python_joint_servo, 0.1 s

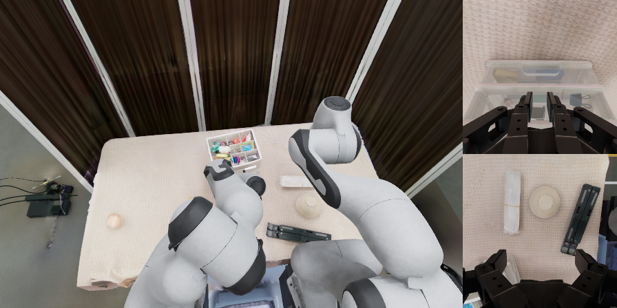R joints -1 -41 -1 -153 0 111 45, 328 -256 322, 0 2 -100, -100 2 0, 85. L joints 61 -27 -102 -155 24 179 54, 405 -12 112, 52 11 -85, -18 98 1, 20. Camera -166 43 1182, 56 -2 -83, -7 -100 -3
right.servo_j([-0.013, -0.721, -0.009, -2.666, 0.007, 1.943, 0.777])
right.gripper.move(0.085)
left.servo_j([1.071, -0.469, -1.786, -2.699, 0.421, 3.125, 0.939])
left.gripper.move(0.020)

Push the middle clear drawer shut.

left.servo_j([0.975, -0.471, -1.734, -2.731, 0.412, 3.113, 0.910])
left.gripper.move(0.024)
